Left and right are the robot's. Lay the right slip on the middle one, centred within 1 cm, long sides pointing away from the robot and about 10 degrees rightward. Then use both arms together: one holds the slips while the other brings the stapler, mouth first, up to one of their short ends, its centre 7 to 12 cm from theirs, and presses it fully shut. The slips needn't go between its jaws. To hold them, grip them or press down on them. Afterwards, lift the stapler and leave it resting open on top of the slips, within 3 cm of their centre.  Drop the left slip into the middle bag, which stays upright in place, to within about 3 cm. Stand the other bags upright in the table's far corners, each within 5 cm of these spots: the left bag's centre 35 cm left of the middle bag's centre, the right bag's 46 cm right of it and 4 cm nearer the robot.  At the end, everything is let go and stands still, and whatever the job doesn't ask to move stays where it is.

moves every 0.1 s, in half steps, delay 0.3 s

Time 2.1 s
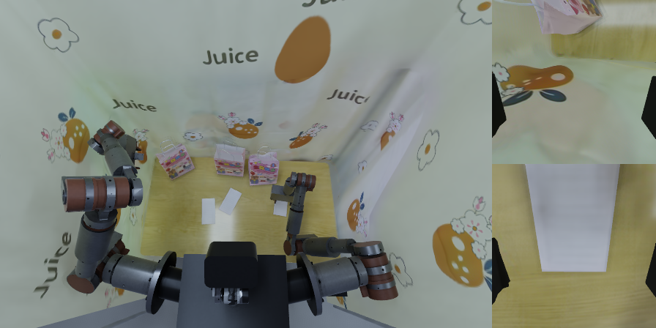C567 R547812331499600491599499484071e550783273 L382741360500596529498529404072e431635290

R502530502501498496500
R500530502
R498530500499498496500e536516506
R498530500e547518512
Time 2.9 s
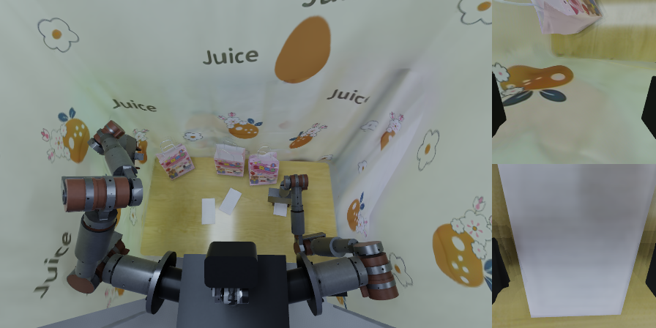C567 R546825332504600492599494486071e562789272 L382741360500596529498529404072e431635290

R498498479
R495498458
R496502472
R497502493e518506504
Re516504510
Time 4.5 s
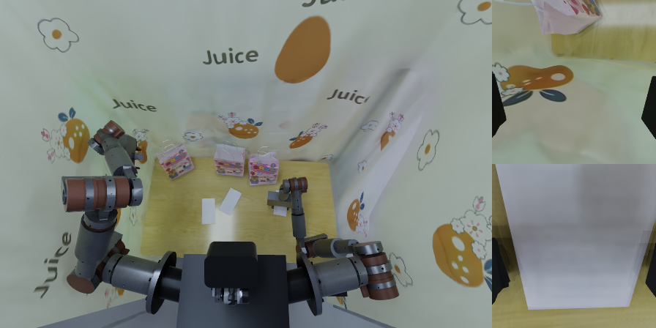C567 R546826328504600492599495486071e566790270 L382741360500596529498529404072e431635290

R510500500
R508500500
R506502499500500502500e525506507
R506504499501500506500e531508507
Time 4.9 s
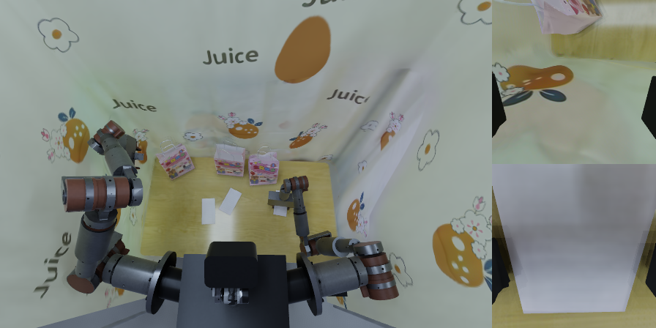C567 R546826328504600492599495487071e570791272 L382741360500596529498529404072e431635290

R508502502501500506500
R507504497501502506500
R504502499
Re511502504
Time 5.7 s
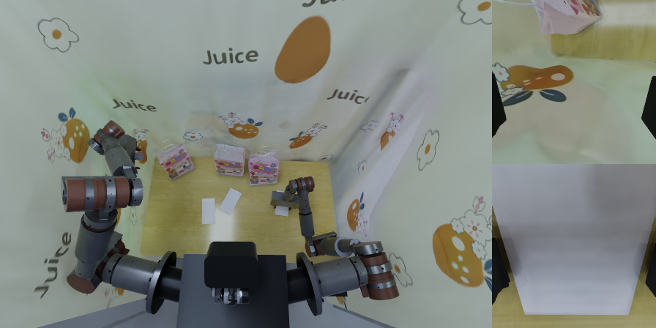C567 R549826328498600493599501486071e576793272 L382741360500596529498529404072e431635290

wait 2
R500500500500500500495
R500500500500500500495
R500500500500500500495
R500500500500500500495
R500500500500500500495
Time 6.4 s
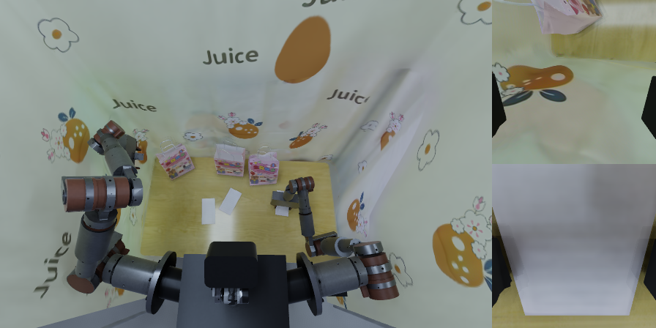C567 R549826328498600493599500486070e576793273 L382741360500596529498529404072e431635290

R500488500500500500508
R500476500
R500484502
R500496502
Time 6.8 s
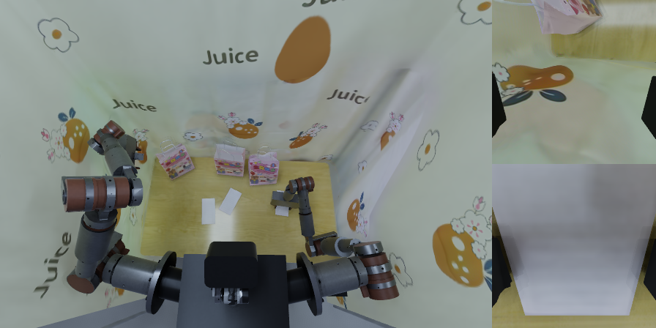C567 R549826328499600492599500486069e576793273 L382741360500596529498529404072e431635290

hold
hold
R492486500
R484472501
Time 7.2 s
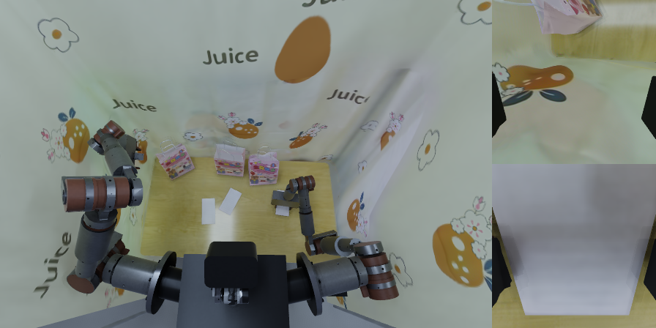C567 R549824328499600492599500486070e576793274 L382741360500596529498529404072e431635290

R458476503
R436486505
R418492503500502500500e461480518
R409494503e461478520
R403496504500500500500
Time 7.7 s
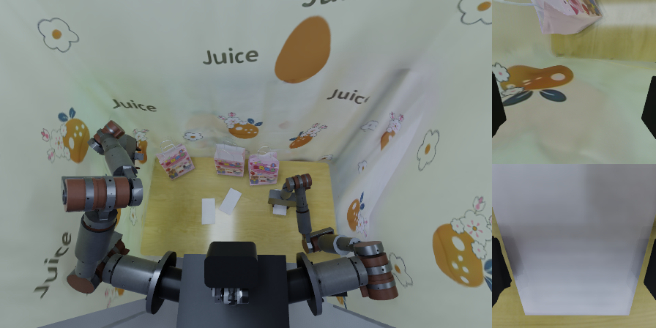C567 R545820328499600492599500486070e573791276 L382741360500596529498529404072e431635290

R399498503500502500500
R395496502500504500500
R395496502e457464528
R395498502500502502500e466464536
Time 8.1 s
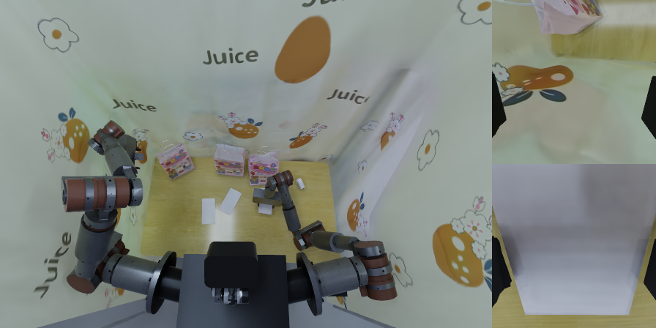C567 R526819329499600492599500484070e563786279 L382741360500596529498529404072e431635290

R398498507
R403500504500502500500
R407500503
R422502504e492452566
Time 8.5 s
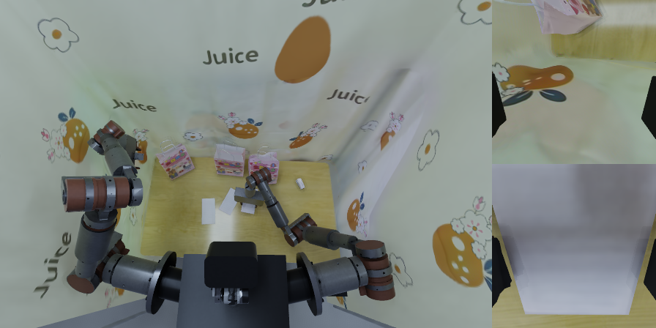C567 R501819331499600493598500481070e551778285 L382741360500596529498529404072e431635290

R434506504500502498500e494450566
R460512506
R485518505
R494518501
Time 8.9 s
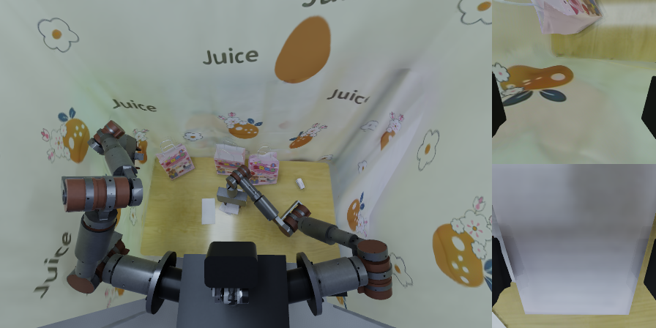C567 R483820330498600492598500479070e545769292 L382741360500596529498529404072e431635290

R500512500e514496521
R500506500e519494527
R502504502
hold
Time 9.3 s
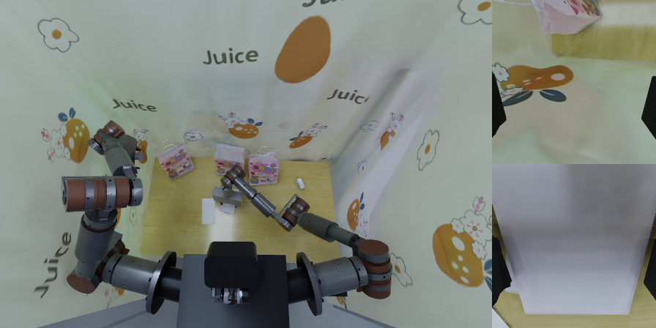C567 R477824331498600493598500478070e544764297 L382741360500596529498529404072e431635290

hold
hold
hold
R500500500500500500490
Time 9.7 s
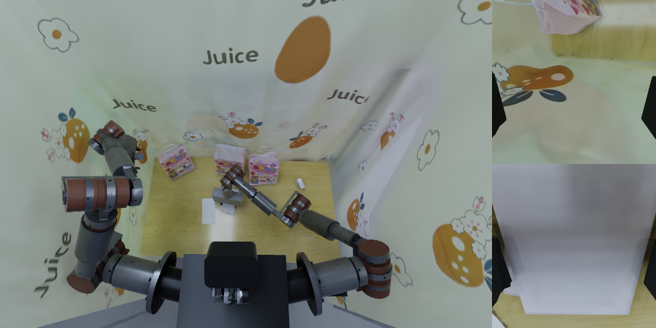C567 R477824331499600493598500479069e546764300 L382741360500596529498529404072e431635290

hold
hold
hold
hold
R500500500500500500514
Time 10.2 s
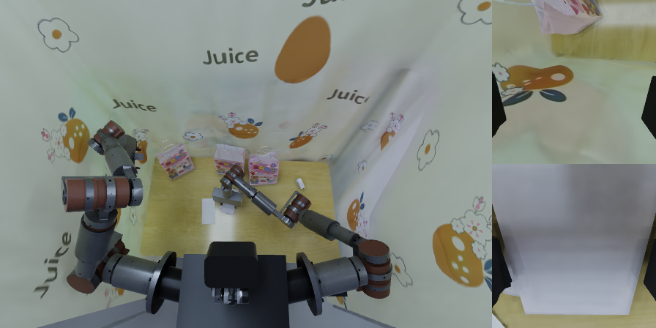C567 R477824331499600493598500479069e546764300 L382741360500596529498529404072e431635290

hold
hold
hold
hold
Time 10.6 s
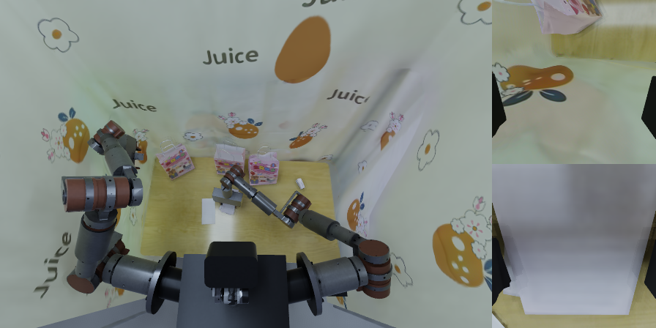C567 R477824331499600493598500479071e546764300 L382741360500596529498529404072e431635290

hold
R502488498
R507476497
R502484498
Re506498509
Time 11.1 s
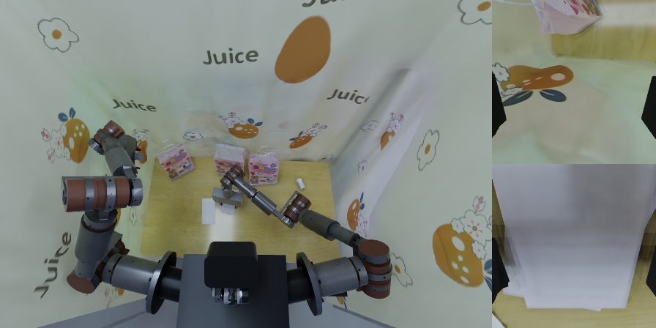C567 R477824331499600493598500479072e546764300 L382741360500596529498529404072e431635290

Re506498509
hold
hold
hold
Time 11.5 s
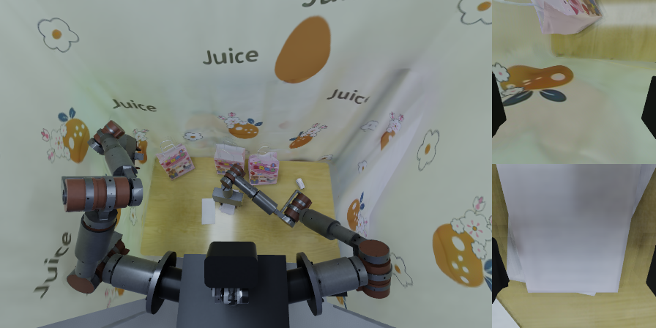C567 R478821330498600493598500479072e546764301 L382741360500596529498529404072e431635290

R500498500500498502500e502502500
R502492502499494504500e503506497
R503484507501490504500e502508492
R506478509503486507500e502512488
R510474512504484509500e505518485
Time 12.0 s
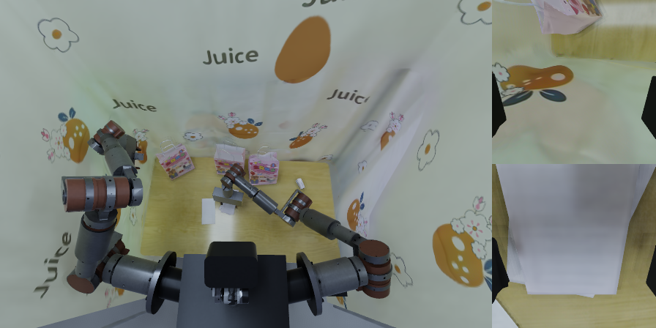C567 R478821331498600493598501480072e547764301 L382741360500596529498529404072e431635290

R517470518504482511500e506520483
R528468520504482509500e506520481
R538466524506482509500e507522477
R549468527506482509500e507524475
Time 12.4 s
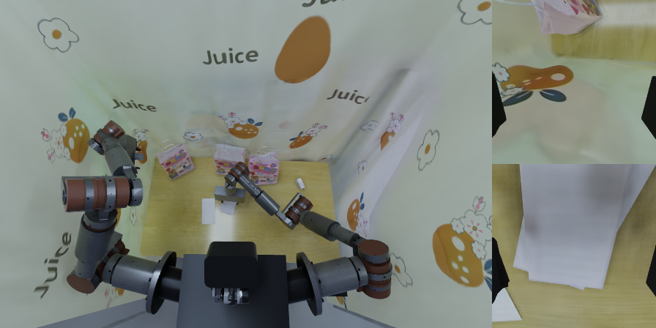C567 R479815333493600495599506491072e548767299 L382741360500596529498529404072e431635290

R562474527507484508500e508526473
R574478526507486504500e508526471
R586482520508488502500e508526471
R593486516506490501500e511526470
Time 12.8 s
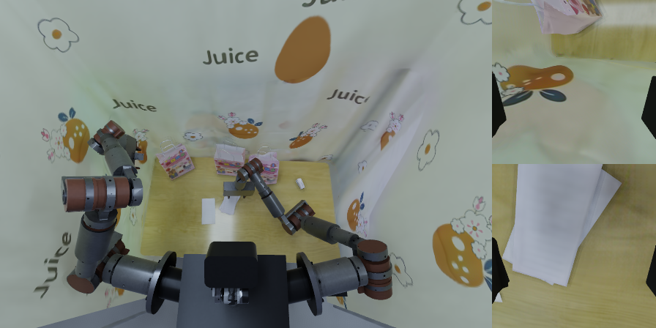C567 R489808339487599498599513507072e549771294 L382741360500596529498529404072e431635290

R598490511506492499500e510524471
R600494503504494499500e510522471
R598498492503496497500e510520471
R593500487503498495500e510518473
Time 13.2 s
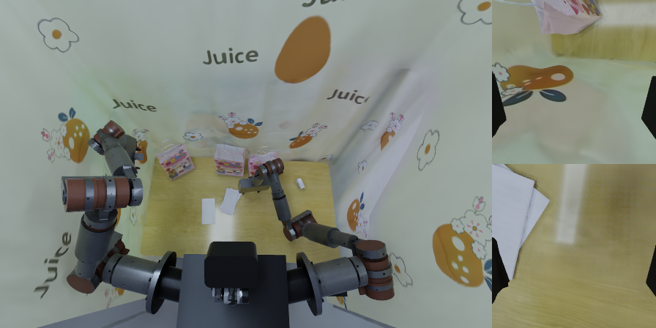C567 R508804343486599502598513517072e551776288 L382741360500596529498529404072e431635290

R585500483501498494500e509516477
R573502483e508512481
R559502484498500498500e507510485
R544502485499500496500e504508489
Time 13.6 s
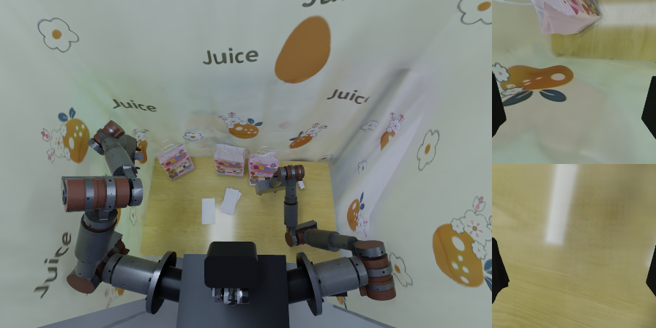C567 R527803342489599504597510521072e552780283 L382741360500596529498529404072e431635290

R524500491e504506493
R507500497e503502497
hold
hold
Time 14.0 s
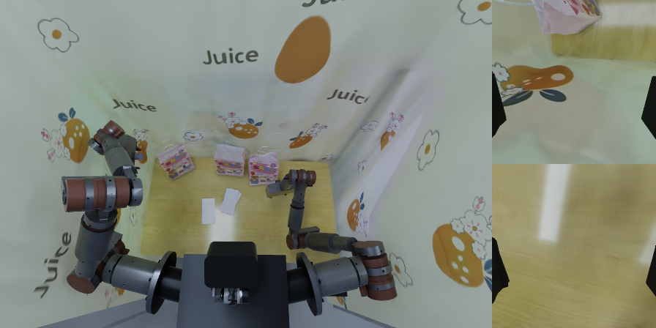C567 R540803339492600503597507522072e554782279 L382741360500596529498529404072e431635290

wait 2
R507502506e502500502
R521506525501496496500e497494514
R541508548500494492500e492486529
R558510562496494491500e489478543
R570512566494492491500e487472550
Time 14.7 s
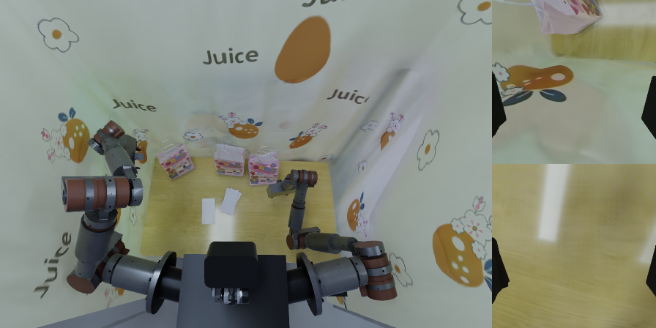C567 R542804340493600503597506522072e554782280 L382741360500596529498529404072e431635290

R577514563492490490500e486466554
R576514555490486492500e486464554
R569514543487484493500e489462553
R562514534487484495500e490462549
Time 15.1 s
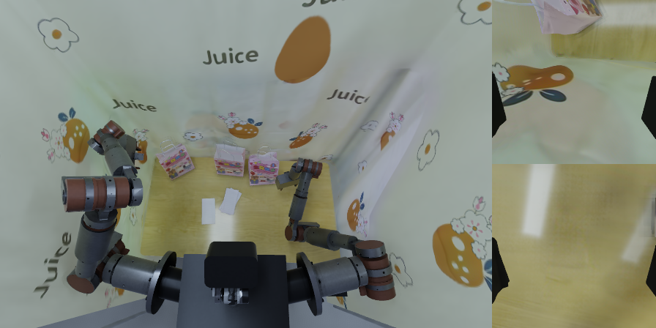C567 R556807353501600500596499529072e552777289 L382741360500596529498529404072e431635290

R548512523488484498500e492466539
R532510513490486500500e494474529
R517506506494492501500e498484518
R505500503e500494508
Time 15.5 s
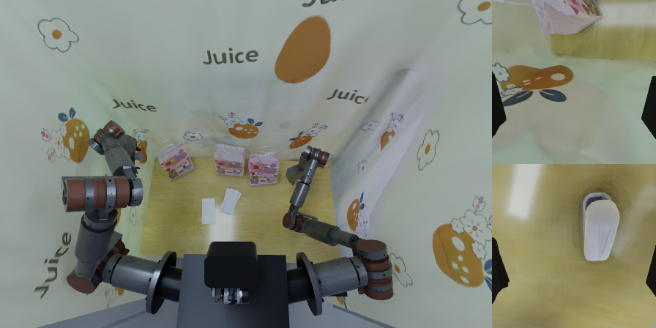C567 R571811361506599490591498541072e549770299 L382741360500596529498529404072e431635290

hold
hold
hold
hold
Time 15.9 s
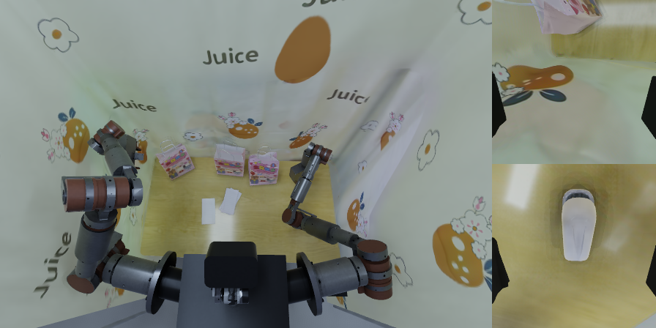C567 R574812362507599487589500546072e549767303 L382741360500596529498529404072e431635290

L502502502e500500500
L505504507502494500500e502502500
L508508512504488499500e504502501
L510514519507486497500e504504501
L513518523509480496500e505504503
L519520525511476494500e506504499
L523522527513472495500e508504500
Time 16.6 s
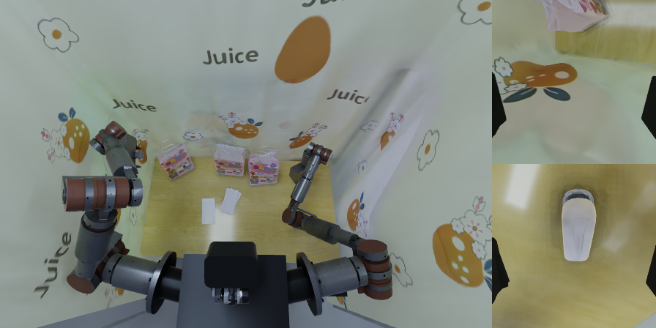C567 R574812362507599487589500546072e549767303 L382742361498595531503531405072e431635290

L525524528514468493500e510506500
L527524528514466491500e510506502
L529526527517462489500e510506502
L531526525519460486500e510506500
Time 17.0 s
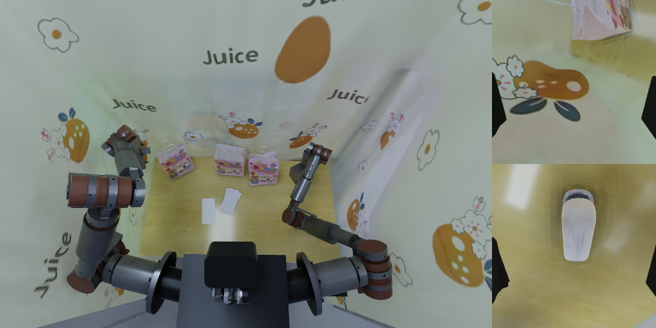C567 R574812362507599487589500546072e549767303 L386746368494591540525540412072e433636290

L534526522520458484500e510506502
L533524517520456484500e510506500
L534522511521458480500e510508500
L533522507523458478500e510508500
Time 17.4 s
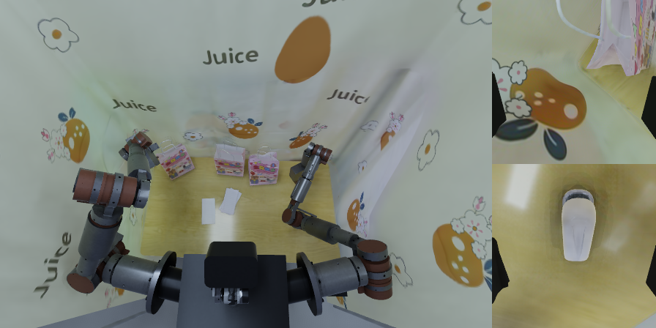C567 R574812362507599487589500546072e549767303 L392751375489586551555548431072e435638291

L528520502523454478500e510508502
L528518496523456478500e510506502
L528516492523458478500e508506502
L528514485523458476500e517510497
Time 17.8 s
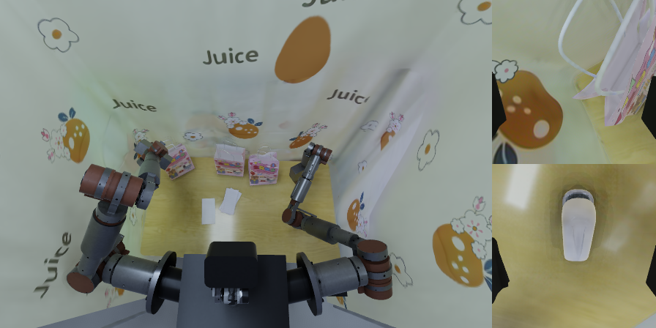C567 R574812362507599487589500546072e549767303 L399756378482578560581546465072e437639291

L520508482523460478500e510506500
L519510477521464478500e508506500
L515506477521466480500e508506502
L514504474520468482500e506504501
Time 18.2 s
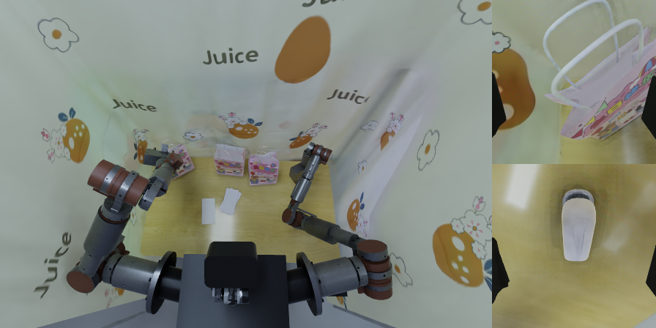C567 R574812362507599487589500546072e549767303 L404758376473569567594534503072e439641291

L512502474520470482500e506504501
L510502473517474485500e506504501
L507500477515478487500e504504501
L505500478513482488500e502502500
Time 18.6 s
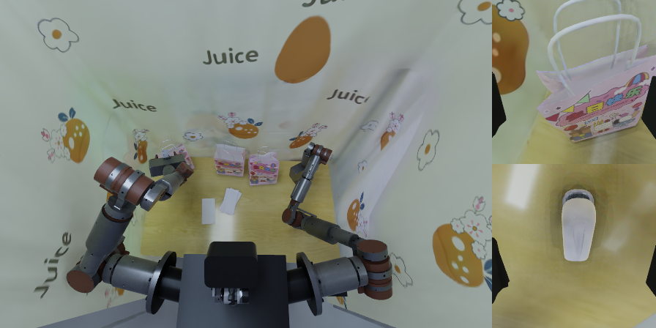C567 R574812362507599487589500546072e549767303 L407759371465563570593516533072e440642291

L504500482510486492500e502502500
L505500487508490493500e502502500
L502500492503496497500e500500500
Le500500500
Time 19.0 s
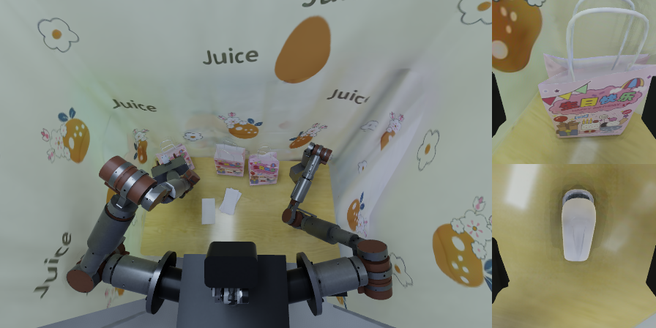C567 R574812362507599487589500546072e549767303 L408759367459558570588504548072e441642291

hold
hold
hold
hold
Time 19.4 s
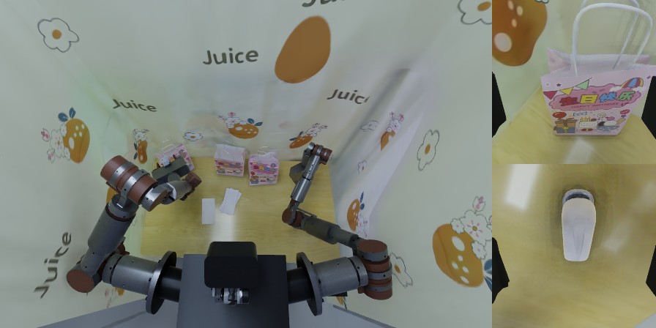C567 R574812362507599487589500546072e549767303 L408759365458557570586500552072e442643292

L490528518500500500495
L478554536500502500495
L473548539500502502492e482540576
L473534539500502502492e454522580
L476526538498500498492
L474514535500500500492
L485504521500500500492e466502534
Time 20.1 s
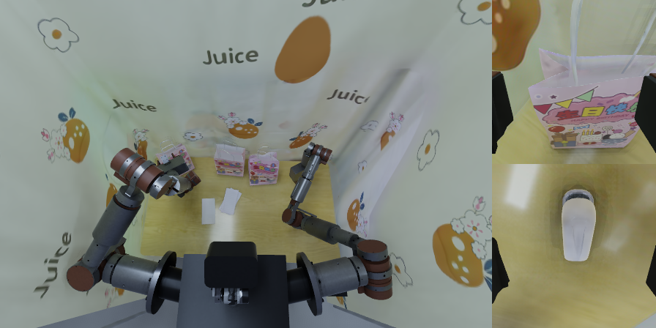C567 R574812362507599487589500546072e549767303 L404767372458557571586500550063e441650302

L497502505500500500492e471496522
L500502500500498498492
L500502498500500500492
L500500500500500500492
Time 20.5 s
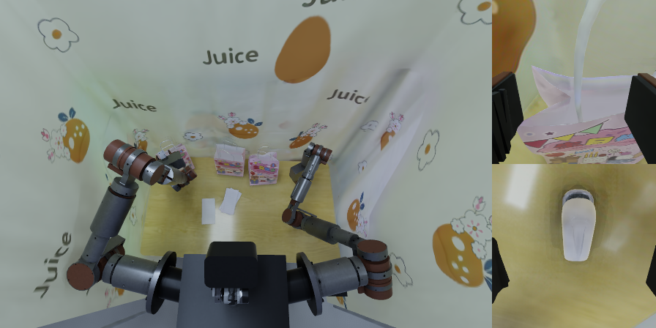C567 R574812362507599487589500546072e549767303 L400769378459557571586500550052e435652311

L500500500500500500492
L500500500500500500492
L500500500500500500492
L500500500500500500492
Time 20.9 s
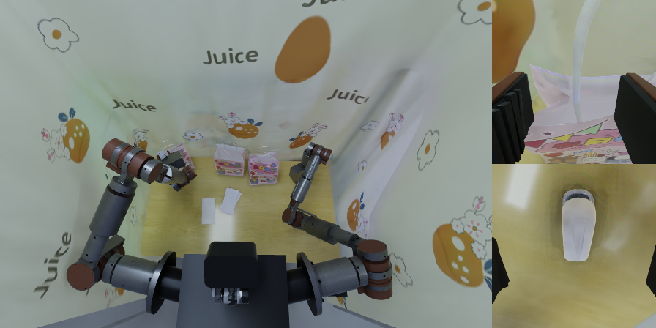C567 R574812362507599487589500546072e549767303 L400770378459557571586500550041e433652312

L500500500500500500492
L500500500500500500492
L500500500500500500492
L500500500500500500492
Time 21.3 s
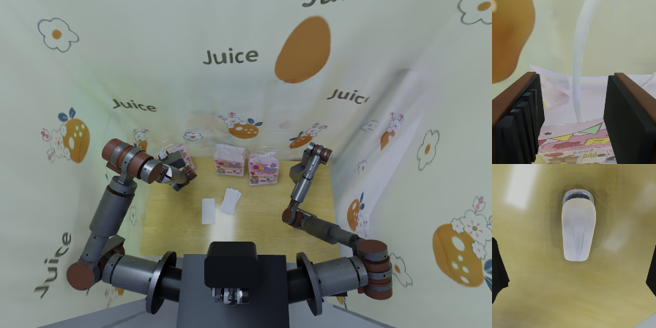C567 R574812362507599487589500546072e549767303 L400770378459557571586500550030e433652312

L500500500500500500492
L500500500500500500492
L500500500500500500493
L500500500500500500494
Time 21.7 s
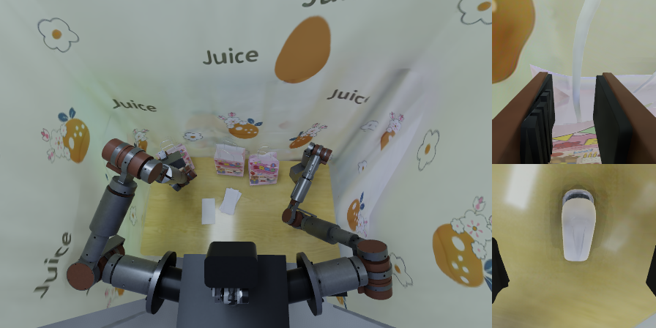C567 R574812362507599487589500546072e549767303 L400770378459557571586500550018e433652312

L500500500500500500495
L500500500500500500495
L500500500500500500495
L500500500500500500495
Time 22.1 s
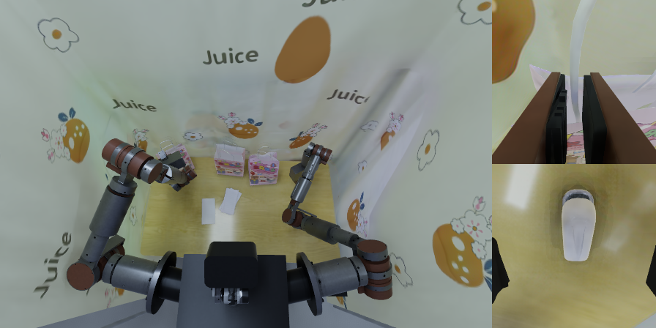C567 R574812362507599487589500546072e549767303 L400770378459557571586500550007e433652312

L500500500500500500495
L500500500500500500506
hold
hold
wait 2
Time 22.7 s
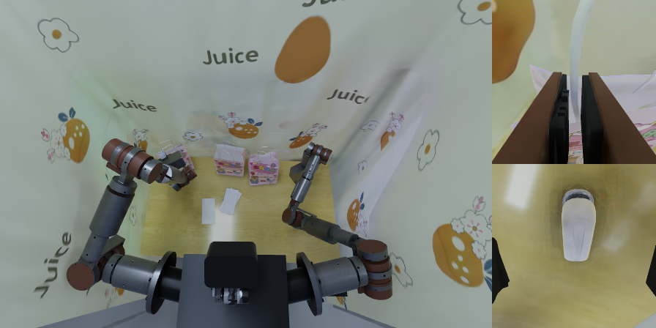C567 R574812362507599487589500546072e549767303 L400770378459557571586500550006e433652312

L499498494
L499494487
L501484486e463480511
L501478486e450472514
L489488483498490498500
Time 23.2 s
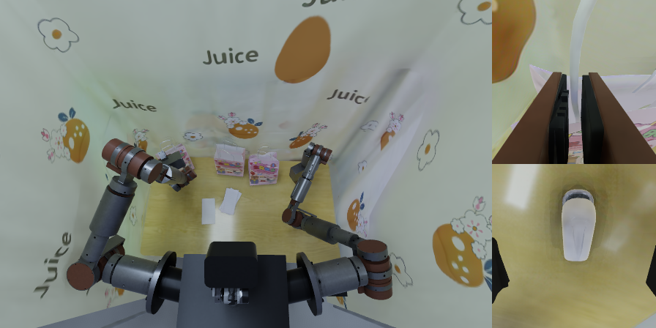C567 R574812362507599487589500546072e549767303 L400770377459557571586500551007e433651312

L477496481498482500500
L472498488500476500500
L470500496500474500500e467506528
L472500504500476500500e463506531
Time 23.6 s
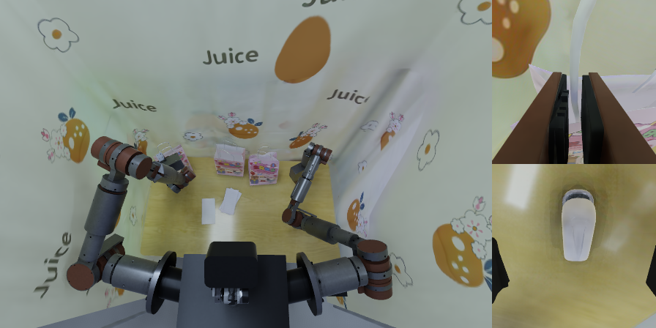C567 R574812362507599487589500546072e549767303 L399767373455558568584501554007e427648314

L476502507500478498500
L487510505500488498500
L498518502
L500514500
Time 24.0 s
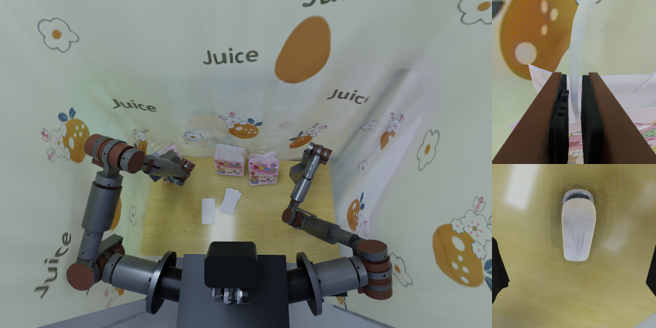C567 R574812362507599487589500546072e549767303 L393766373443557560573500569007e422648317

L500508500
hold
hold
hold
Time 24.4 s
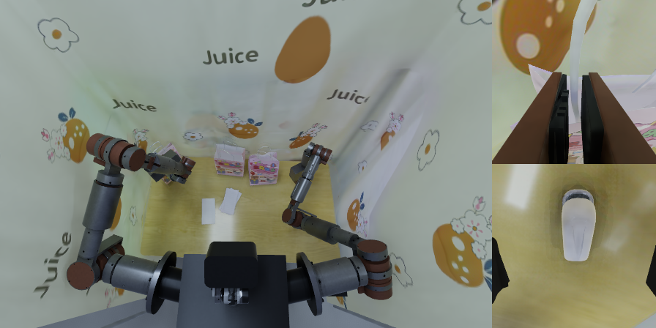C567 R574812362507599487589500546072e549767303 L392768373442558557570500571007e421650319

hold
L500500500500500500535
L500500500500500500535
L500500500500500500516
hold
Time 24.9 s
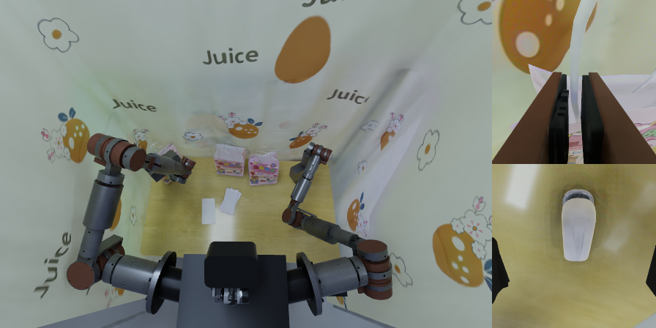C567 R574812362507599487589500546072e549767303 L392769373442558557570500571016e421651320

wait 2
L526498475
L550494449
L551466452500502500531
L541436462500502500531
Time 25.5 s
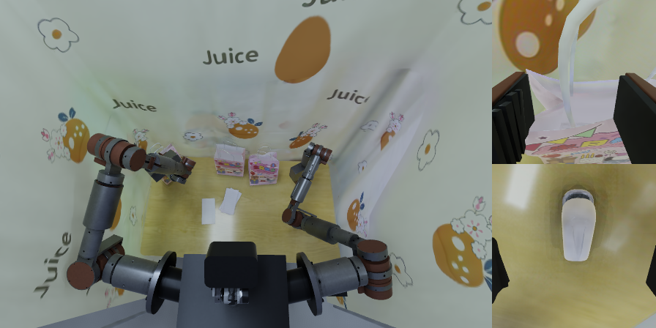C567 R574812362507599487589500546072e549767303 L393769372442558557570500571042e422650319

L522458482502500500512
L506488499e489494502
Le488500508
hold
